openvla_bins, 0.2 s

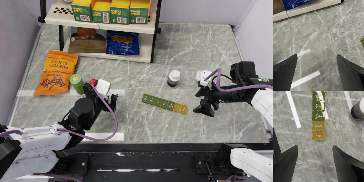R 234 42 686, -74 10 67, 28 -85 44, 68. L -120 2 731, 36 -70 62, 92 39 -9, 78. Camera 755, 2 -45 -89

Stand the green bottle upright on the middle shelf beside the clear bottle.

128 128 128 128 128 128 199 117 130 131 133 120 101 229
